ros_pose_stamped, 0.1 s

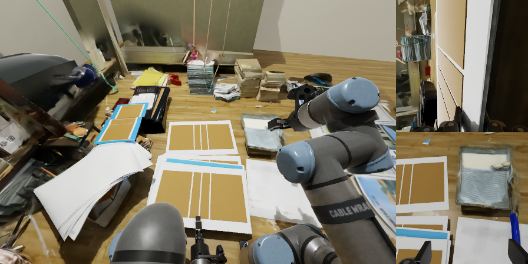R 374 -307 436, 51 1 -86, 2 -100 0, 88. L 129 10 55, 94 10 -33, -33 -3 -94, 23. Camera -83 -7 894, 68 4 -73, 6 -100 -1
right_pose: {position: {x: 0.3740, y: -0.3071, z: 0.4364}, orientation: {x: -0.964, y: -0.012, z: -0.266, w: 0.001}}
right_gripper: {position: 0.0876}
left_pose: {position: {x: 0.1291, y: 0.0100, z: 0.0546}, orientation: {x: -0.606, y: 0.546, z: -0.385, w: 0.433}}
left_gripper: {position: 0.0232}

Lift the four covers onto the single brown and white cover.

left_pose: {position: {x: 0.1285, y: 0.0089, z: 0.0735}, orientation: {x: -0.580, y: 0.520, z: -0.419, w: 0.466}}
left_gripper: {position: 0.0000}
